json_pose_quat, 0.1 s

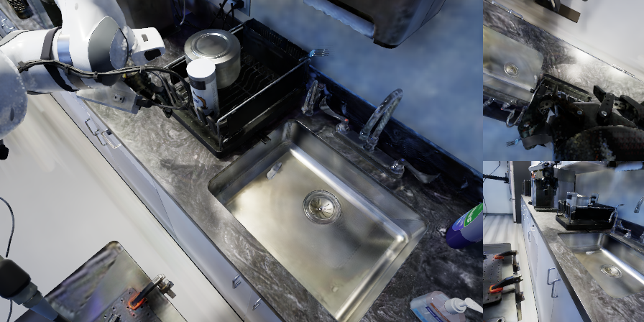R 473 324 214, 18 -2 -98, -34 94 -8, 83. Camera 227 -191 798, 40 36 -84, 68 -74 1
{"arm": {"position": [0.473, 0.324, 0.214], "rotation": [0.087, -0.176, 0.980, -0.025], "gripper": 0.083}}

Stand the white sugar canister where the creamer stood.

{"arm": {"position": [0.545, 0.340, 0.252], "rotation": [0.071, -0.238, 0.969, 0.007]}}
